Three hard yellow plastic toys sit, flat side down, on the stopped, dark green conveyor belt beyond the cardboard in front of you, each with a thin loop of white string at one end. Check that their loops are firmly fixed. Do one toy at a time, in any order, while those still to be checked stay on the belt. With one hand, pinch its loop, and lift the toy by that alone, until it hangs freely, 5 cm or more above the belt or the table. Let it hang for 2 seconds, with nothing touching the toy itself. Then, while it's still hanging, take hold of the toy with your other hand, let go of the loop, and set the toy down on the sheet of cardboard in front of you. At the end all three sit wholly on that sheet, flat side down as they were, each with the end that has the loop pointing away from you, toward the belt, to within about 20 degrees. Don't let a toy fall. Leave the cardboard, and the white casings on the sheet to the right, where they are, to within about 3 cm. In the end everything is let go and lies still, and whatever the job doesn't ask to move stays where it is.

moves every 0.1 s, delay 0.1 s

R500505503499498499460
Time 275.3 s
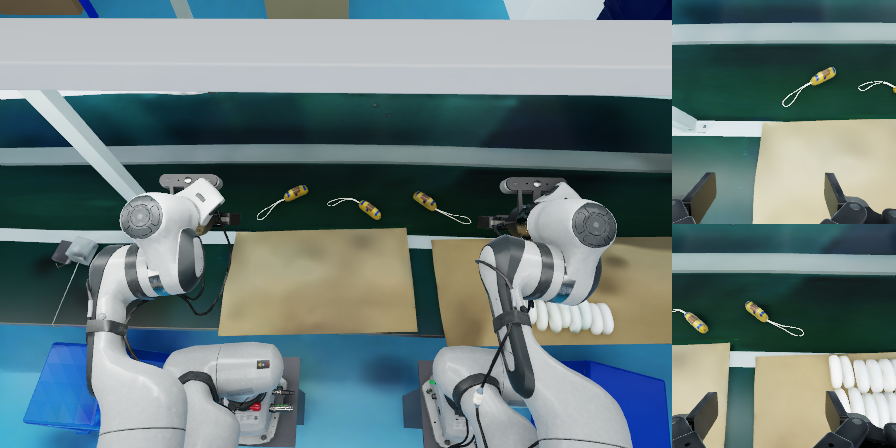C563 R599719357502588548600499497089e575675208 L424719361500589546600500499090e437675212

R500510507498497499460
R499525517496492497460
R499538528494487495468
R499556541491481493484
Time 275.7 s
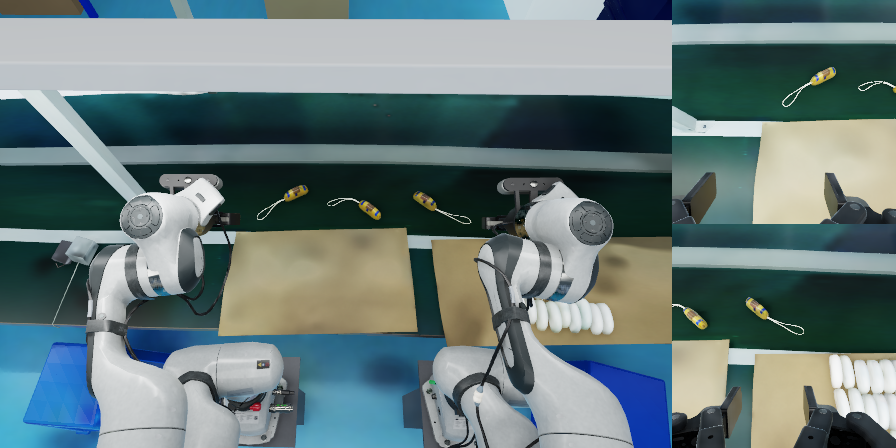C563 R599722358502589546600498501052e576673211 L424719361500589546600500499090e437675212

R500568550489478492491
R500576556487475491500
R501580560486474491500
R502579562485473491500
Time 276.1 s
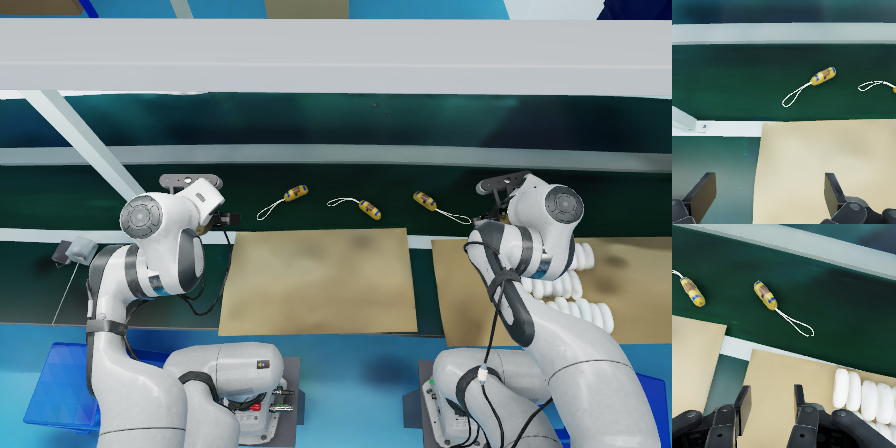C563 R598741370499592539597492523040e583659229 L424719361500589546600500499090e437675212

R504577564486473491500
R505576566486472490500
R505577566486472491500
R503577567487472492500
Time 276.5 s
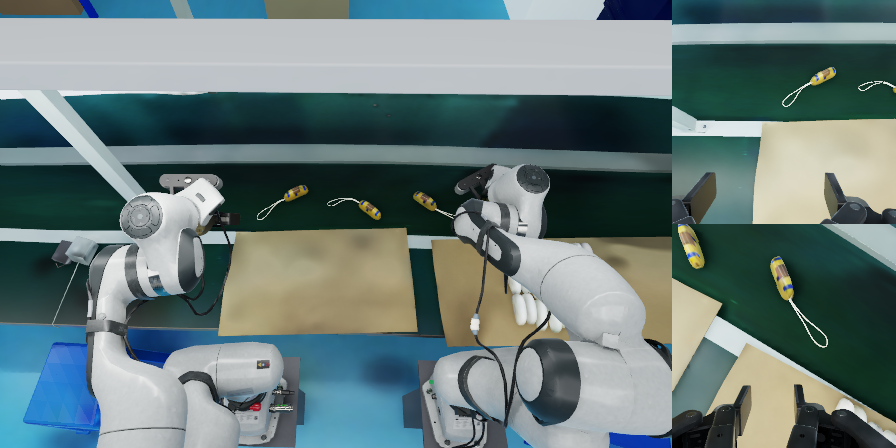C563 R598764385497597525586490550040e587648263 L424719361500589546600500499090e437675212

R501577568487472494500
R501576567488472495500
R501575566488472495500
R500565557490476496500
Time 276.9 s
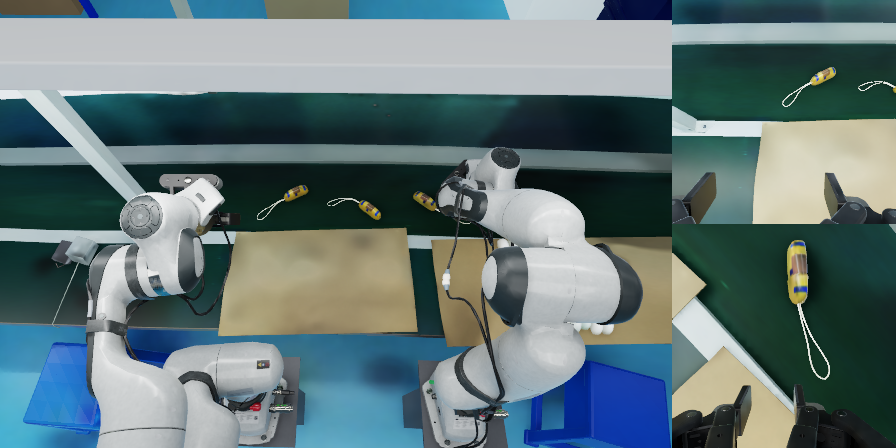C563 R598787400499599511567492574040e583652298 L424719361500589546600500499090e437675212

R497555549491480498500
R497536536493487500500
R498519525495492502500
R498505516498496503500
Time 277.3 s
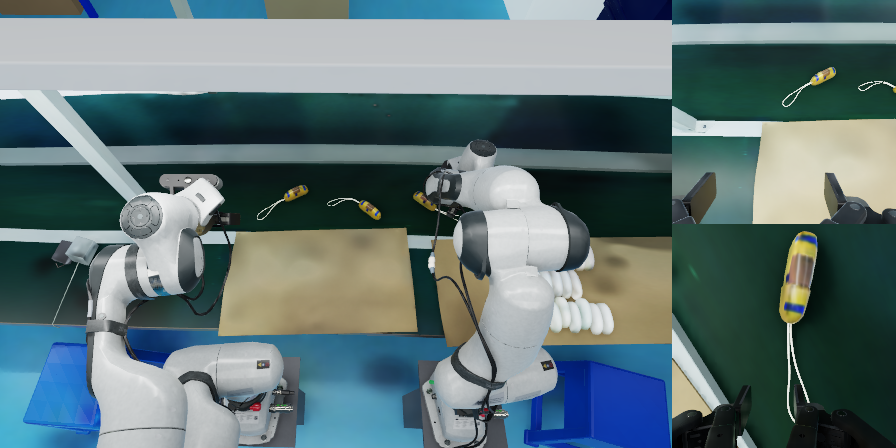C563 R598805412503600502550497586040e579664320 L424719361500589546600500499090e437675212

R498497509499498503500
R497494505500500503500
R496494503500500503500
R496495503500500503500
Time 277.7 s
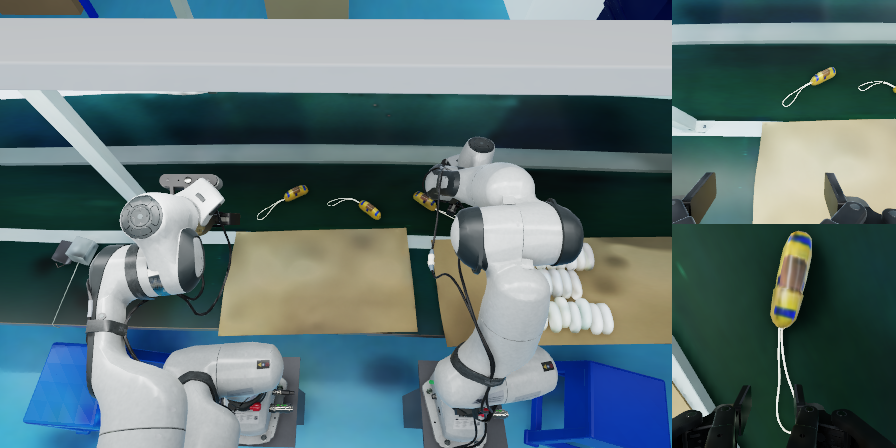C563 R599806415503600501548498588040e579666323 L424719361500589546600500499090e437675212

R496495503500500503500
R496495502
R498496501
R498497500
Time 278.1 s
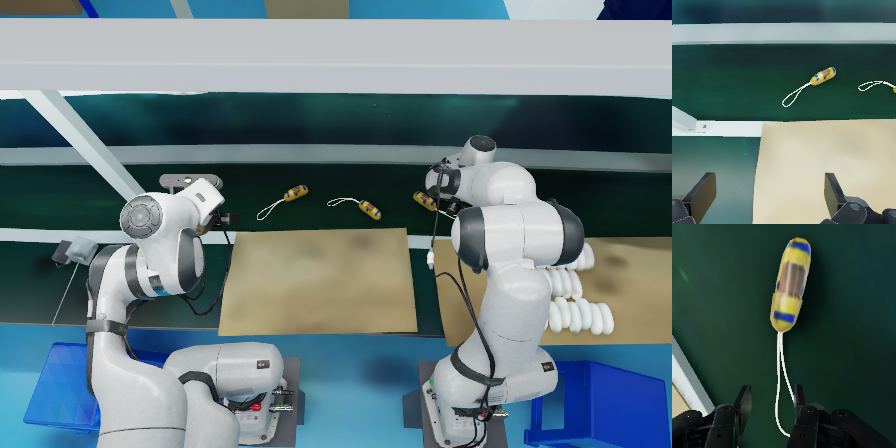C563 R598805416501600501548499588040e580666323 L424719361500589546600500499090e437675212

R499498499
R499499499
R499499498
R500499498
R500499498
R500499498
R500499498
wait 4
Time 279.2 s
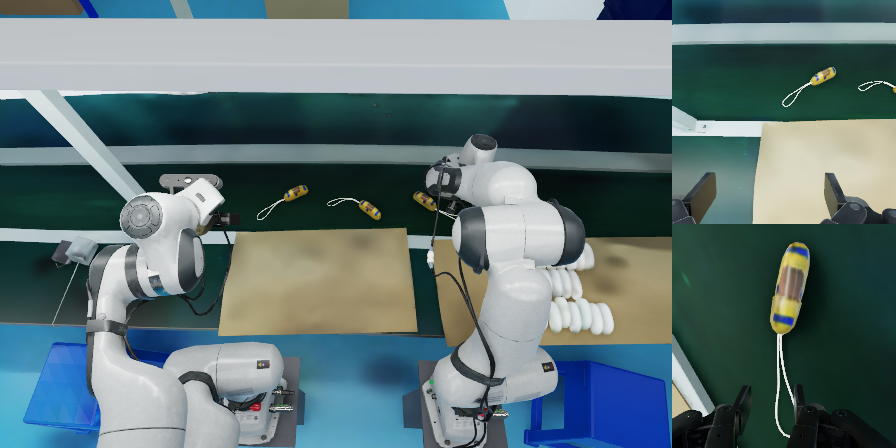C563 R598805416500600501548499588040e580666323 L424719361500589546600500499090e437675212

R502505501499497500500
R503510504500494500500
R503521505500492500500
R503533507500492500500
R503539507500494499500
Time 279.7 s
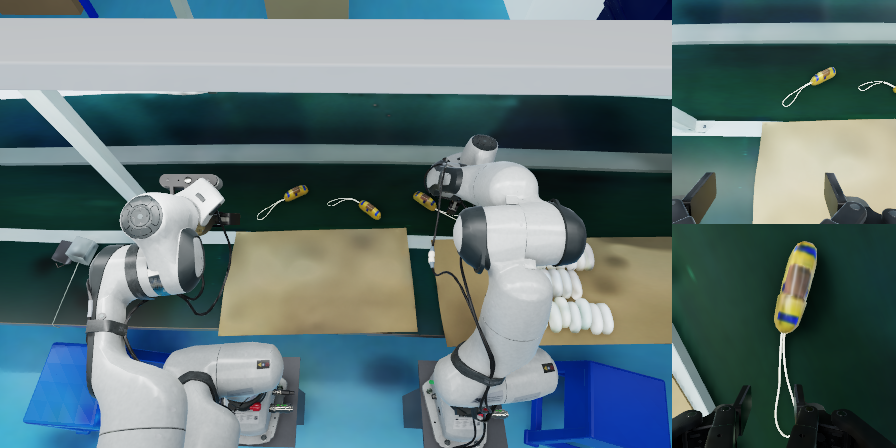C563 R598806415499600500543500590040e580666324 L424719361500589546600500499090e437675212

R503541509501497499500
R502535510
R502528512
R502520513
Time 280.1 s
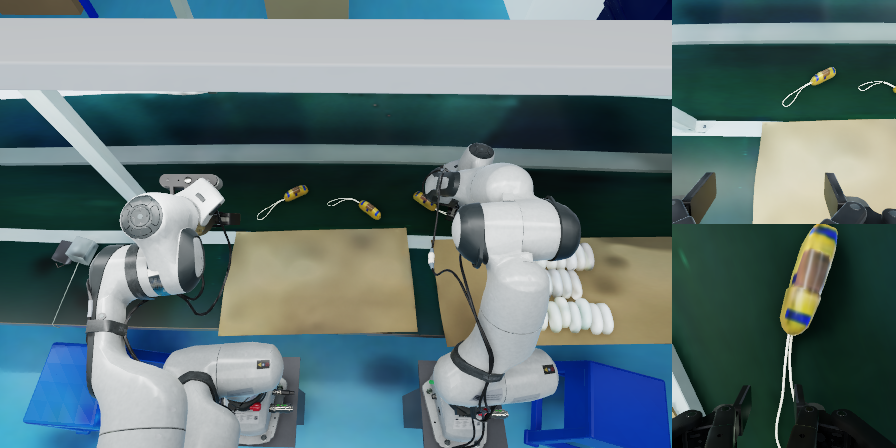C563 R598814414499600499540501592040e581670327 L424719361500589546600500499090e437675212

R502516514
R502513514
R502513514
R502512513
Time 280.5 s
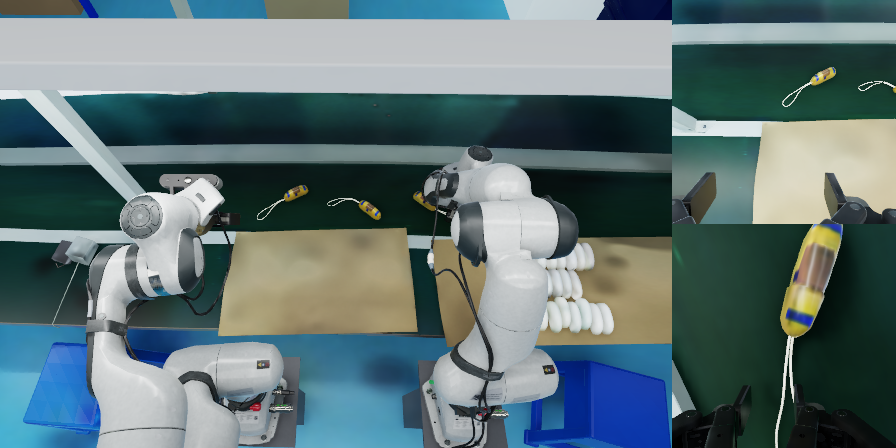C563 R598816414499600499540501592040e581671329 L424719361500589546600500499090e437675212

R502513513
R502513513
R502513513
R502512513
R502512514
R502511512
R501508509
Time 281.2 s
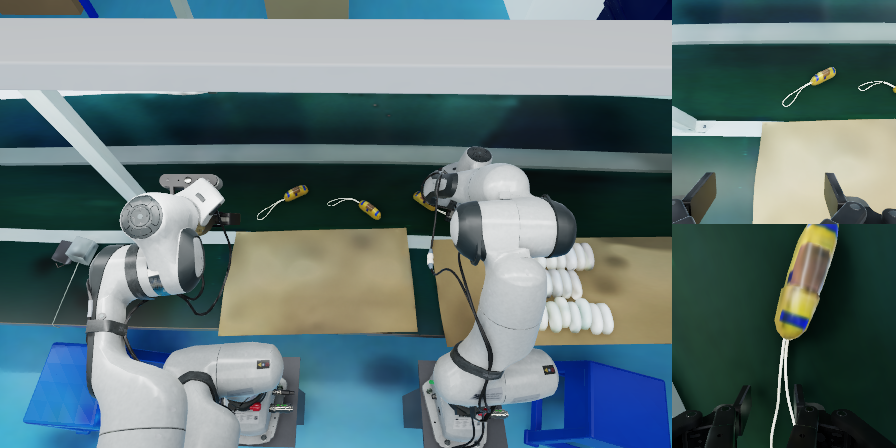C563 R599818416500600500540500592040e581672330 L424719361500589546600500499090e437675212

R501504505
hold
hold
R499499498
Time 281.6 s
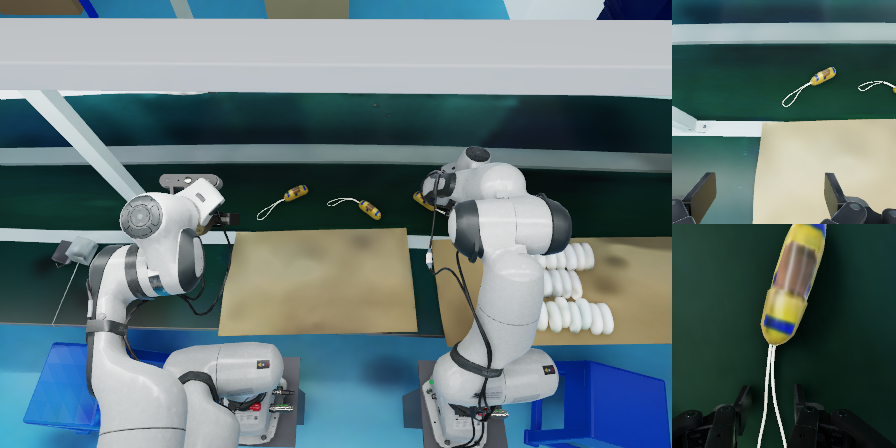C563 R599820418500600501540499592040e581675332 L424719361500589546600500499090e437675212

R499498498
R499498498
R499498498
R499498498
R499498498
R499498498
R499498498
R499498498500500500460 L505502502499503499482
R499498498500500500460 L511505505498505499482
R499498498499500500461 L527512512495514496483
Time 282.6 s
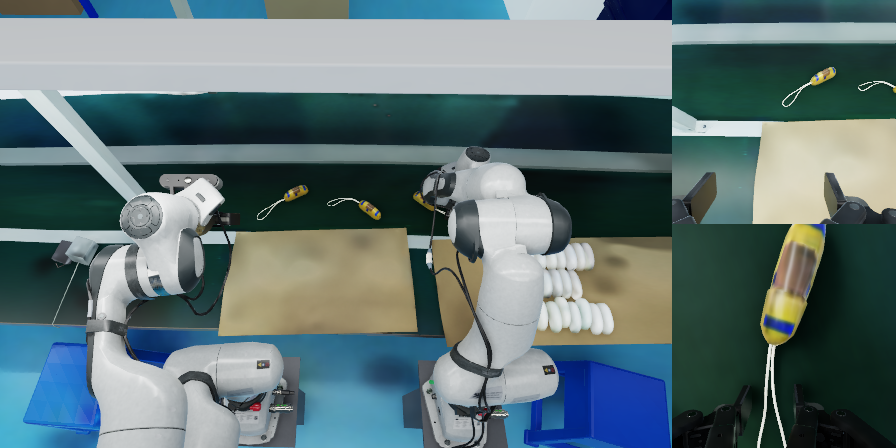C563 R599820418500600501540499592031e581675332 L424719362501589545600500498081e437674213

R499499496499500500477 L541519519493521494500
R500500496499500500493 L559526528491530490500
R501499497 L570530536490536487500
R501496497 L577531542491539485500
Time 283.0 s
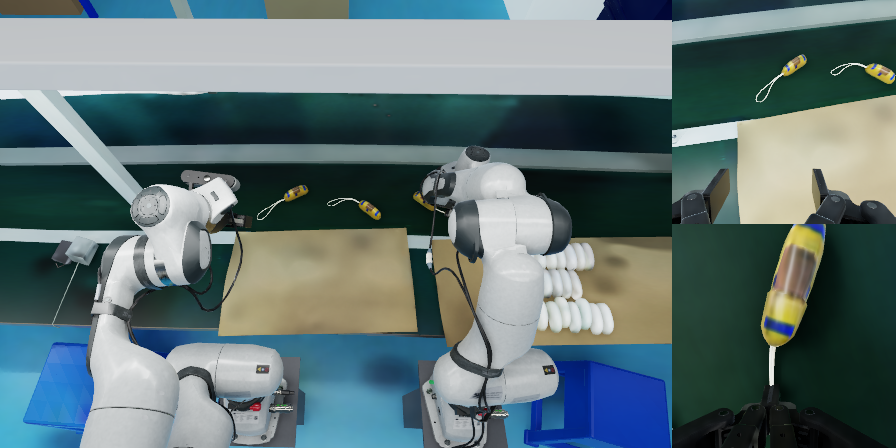C563 R599820418500600501540499592002e581674332 L436726364514591539597495478072e429669219

R501493497 L579532546493540485500
R501481497 L579533548495539484500
R501468498 L578533548497538483500
R501449498500499499497 L576533548500536482500
